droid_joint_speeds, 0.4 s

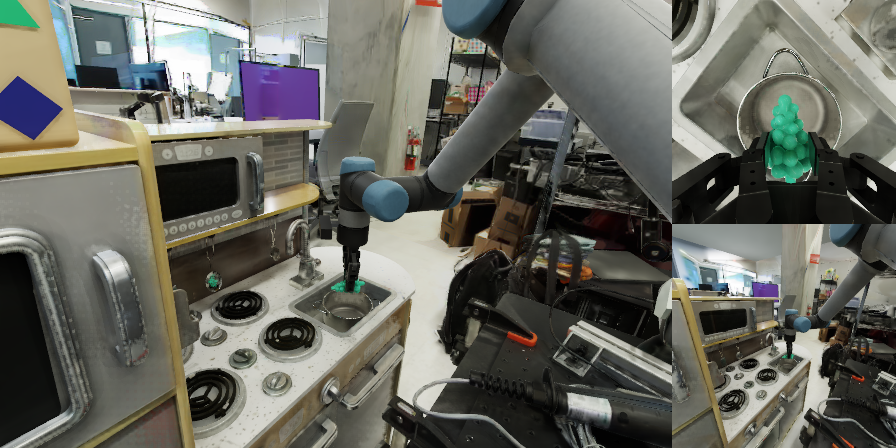R joints -207 -36 87 -141 -90 -73, 678 -194 60, 1 0 -100, 72 -70 1, 33. Camera 237 397 488, 60 -72 -35, -76 -65 5

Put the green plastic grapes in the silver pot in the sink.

[0.00, 0.00, 0.00, 0.00, 0.00, 0.00, 1.00]
